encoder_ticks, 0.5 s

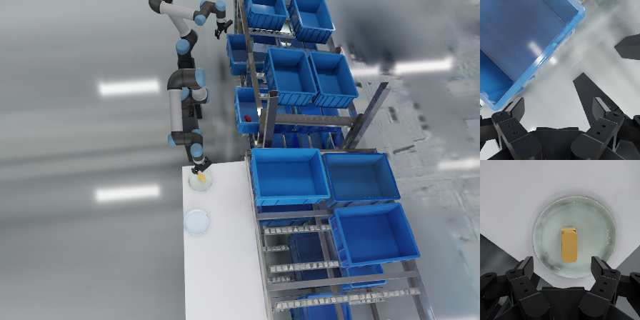R joints -270 -68 97 -119 -89 -42, 131 -863 144, 1 -1 -100, -75 -66 -1, 72. L joints -203 -116 116 -90 -90 18, 333 261 302, 0 0 -100, -66 -75 -1, 85. Camera 318 -1898 2244, 4 46 -89, 100 -7 0
-1029,1277,3148,690,1034,1569,72,-266,724,3370,1025,1029,2254,85

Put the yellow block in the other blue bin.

-1036,1322,3140,659,1028,1568,72,-266,724,3370,1025,1029,2254,85
